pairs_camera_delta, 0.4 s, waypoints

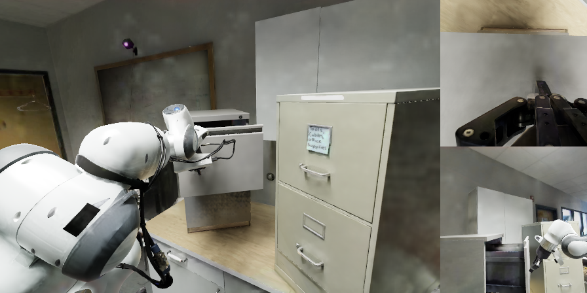R -89 109 927, 16 66 74, -98 20 3, 0. Camera 781, -5 -97 -23

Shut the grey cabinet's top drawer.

position x=-12 y=-22 z=+75 rotation rx=+0.5 ry=+0.7 rz=+1.3
